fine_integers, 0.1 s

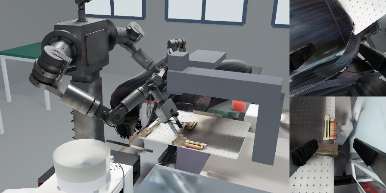R 555 -77 107, 57 -5 -82, -9 -100 0, 74. L 419 537 183, 0 0 -100, -69 -72 0, 96. Camera 933 -1679 899, -32 88 -34, 94 34 0
55455,-7680,10692,29690,-1309,9324,7378,41918,53674,18303,-29128,11660,51,9594

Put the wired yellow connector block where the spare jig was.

53035,-8194,11932,29698,-1327,9365,7356,41918,53674,18303,-29128,11661,51,9587
